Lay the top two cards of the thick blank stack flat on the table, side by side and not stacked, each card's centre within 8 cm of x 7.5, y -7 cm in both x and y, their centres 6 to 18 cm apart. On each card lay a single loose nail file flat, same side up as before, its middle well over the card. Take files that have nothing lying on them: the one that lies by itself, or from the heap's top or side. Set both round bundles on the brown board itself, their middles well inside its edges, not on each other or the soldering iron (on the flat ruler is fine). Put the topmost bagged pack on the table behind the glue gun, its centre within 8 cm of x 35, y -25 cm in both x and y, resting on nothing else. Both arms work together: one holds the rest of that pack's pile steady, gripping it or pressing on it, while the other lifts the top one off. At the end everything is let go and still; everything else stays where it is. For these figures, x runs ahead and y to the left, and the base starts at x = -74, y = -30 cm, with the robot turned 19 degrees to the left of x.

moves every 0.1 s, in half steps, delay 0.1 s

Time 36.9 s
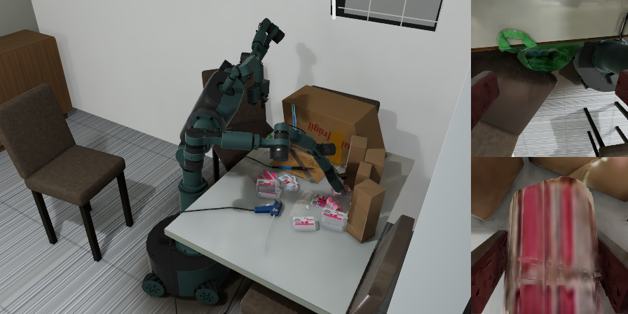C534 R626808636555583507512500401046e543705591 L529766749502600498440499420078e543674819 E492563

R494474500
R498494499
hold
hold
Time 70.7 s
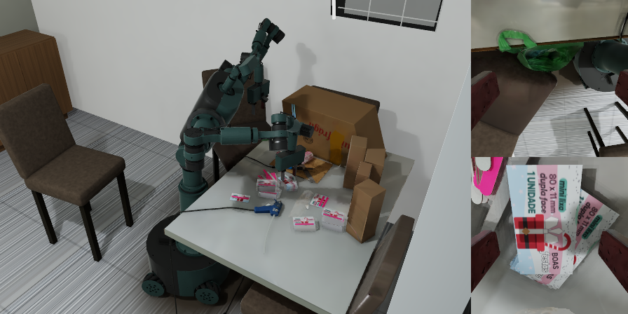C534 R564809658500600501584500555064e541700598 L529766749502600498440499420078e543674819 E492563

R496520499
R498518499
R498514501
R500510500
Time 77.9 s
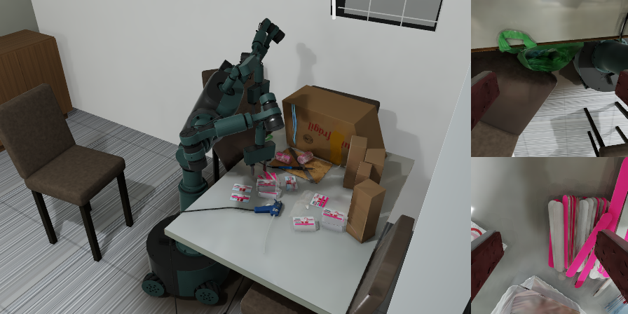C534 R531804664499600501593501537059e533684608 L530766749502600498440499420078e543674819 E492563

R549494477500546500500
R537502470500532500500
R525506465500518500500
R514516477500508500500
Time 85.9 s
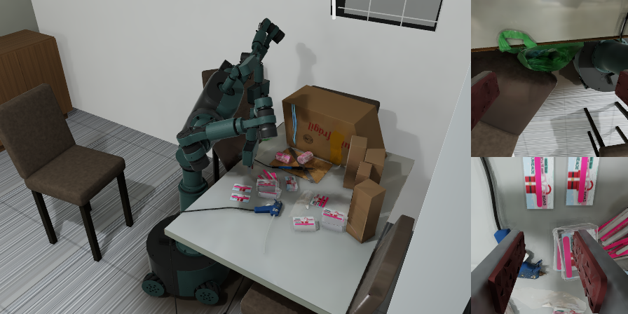C534 R517778627500600501523499597030e524669566 L529766749502600498440499420078e543674819 E492563

R499522421
R499532434
R500534444
R498536452
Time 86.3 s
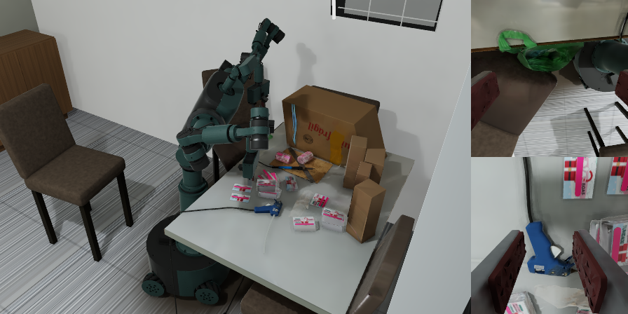C534 R517785612500600501524499597030e520671553 L530766749502600498440499420078e544674819 E492563

R498536467
R499536477
R498520488
R499504496
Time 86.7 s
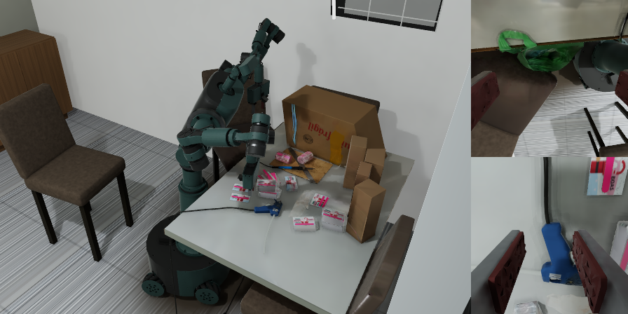C534 R516792606500600500524500597030e520673549 L530766749502600498440499420078e544674819 E492563

hold
hold
hold
hold
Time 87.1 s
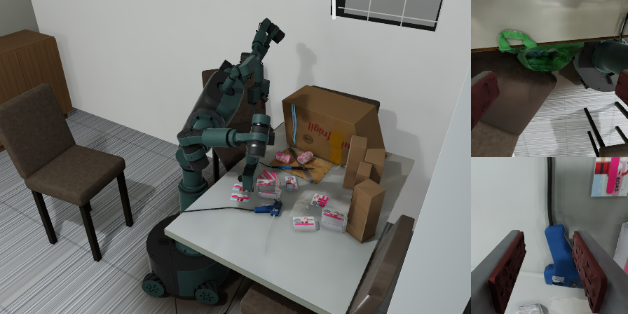C534 R516792606500600500524500597030e520674549 L530766749502600498440499420078e544674819 E492563

hold
hold
hold
hold
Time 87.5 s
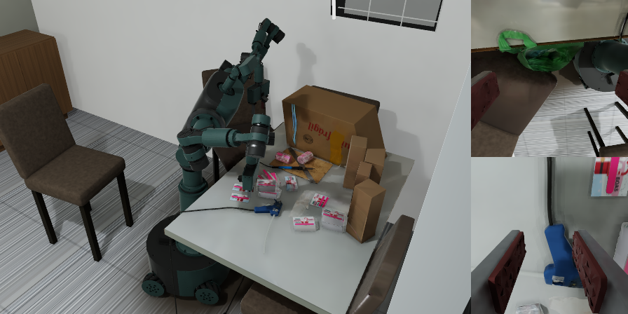C534 R516792606500600500524500597030e520674549 L530766749502600498440499420078e544674819 E492563

hold
hold
hold
hold
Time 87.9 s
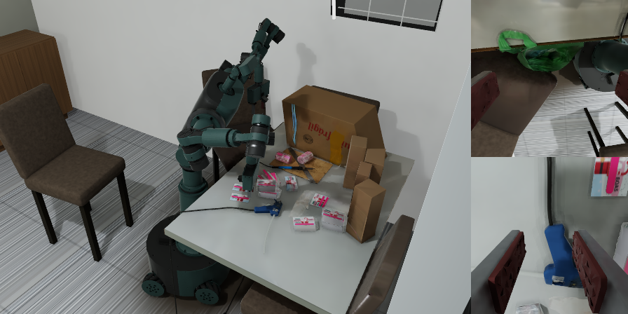C534 R516792606500600500524500597030e520674549 L530766749502600498440499420078e544674819 E492563

done
